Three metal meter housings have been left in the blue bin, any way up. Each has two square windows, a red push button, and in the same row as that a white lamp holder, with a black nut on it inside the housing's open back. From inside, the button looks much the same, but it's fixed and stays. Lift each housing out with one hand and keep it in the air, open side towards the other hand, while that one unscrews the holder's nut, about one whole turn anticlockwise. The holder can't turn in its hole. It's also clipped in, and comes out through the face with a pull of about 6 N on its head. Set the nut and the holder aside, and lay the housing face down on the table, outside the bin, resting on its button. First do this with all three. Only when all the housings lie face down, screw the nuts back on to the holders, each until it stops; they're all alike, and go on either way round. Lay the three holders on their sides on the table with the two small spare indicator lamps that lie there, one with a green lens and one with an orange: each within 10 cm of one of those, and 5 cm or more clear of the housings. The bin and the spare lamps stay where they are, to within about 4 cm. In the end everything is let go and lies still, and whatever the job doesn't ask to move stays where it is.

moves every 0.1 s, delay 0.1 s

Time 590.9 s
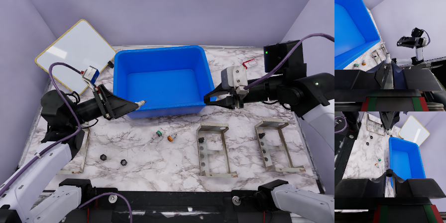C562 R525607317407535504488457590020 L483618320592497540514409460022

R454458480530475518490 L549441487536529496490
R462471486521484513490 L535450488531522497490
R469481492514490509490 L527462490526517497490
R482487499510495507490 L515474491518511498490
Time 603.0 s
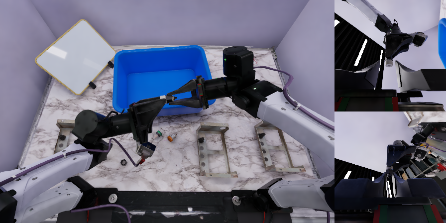C562 R503604316402520492519562424020 L501603311598481510508576564049

R500499501524496503490 L496503502476502498500
R500499502538493505490 L497505501461505496500
R500500501546491506490 L499508502450507496500
R501502501548491505490 L500507504446508496500
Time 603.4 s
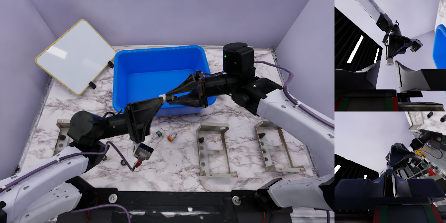C562 R502602317402518493519581445020 L499602310598481511512588545049

R502503501547491504490 L501503505447508496500
R502504500540492503490 L502500505453507496500
R502504500535493502490 L501502504458507497500
R502506500527495501490 L502505503465506498500
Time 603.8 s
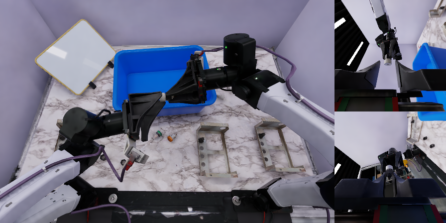C562 R502600318402517493518597485020 L499600311598482512518598505049

R501507499521496501490 L502506501471505499500
R501507500513497500490 L503503501480504500500
R501506499507498499490 L505500501487503500500
R500504499503499499490 L504498501493502500500
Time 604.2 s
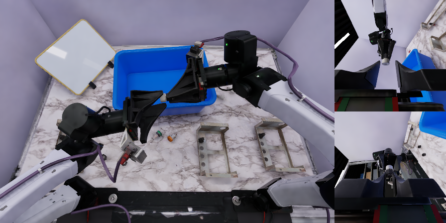C562 R502601318402518493518598503020 L499602311598484513518597484049

R500504499 L504499500495502500500
R500503499 L502500501496501501500
R500503499 L502500501496501501500
R500503499 L502499501497501501500
